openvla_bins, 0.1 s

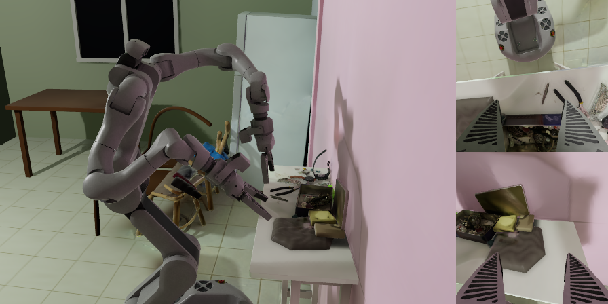R 130 188 1465, 77 59 23, 1 36 -93, 119. L 167 94 1764, 16 94 29, 27 -33 90, 119. Base. Camera 821, 0 -94 -34

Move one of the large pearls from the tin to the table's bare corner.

128 128 128 128 128 128 253 128 128 128 128 128 128 253 132 127 128
